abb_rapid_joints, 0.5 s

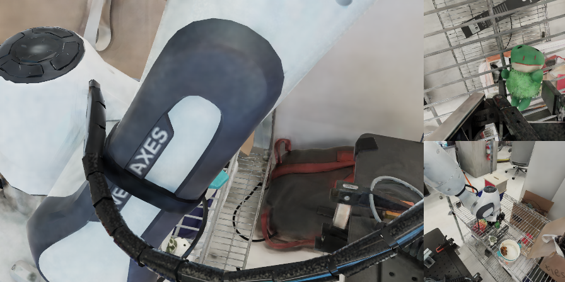R joints 20 49 -12 -104 11 162 103, 674 72 26, 18 -6 -98, 96 -18 19, 46. Camera 387 379 594, 21 -69 -69, -96 -30 0
MoveAbsJ [19.6,49.5,-12.3,-103.9,11.2,162.1,102.8], vmax, fine, tool0;
g_MoveTo 45.8;

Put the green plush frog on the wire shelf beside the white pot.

MoveAbsJ [20.3,42.1,-12.6,-109.6,11.0,161.5,102.6], vmax, fine, tool0;
g_MoveTo 61.8;
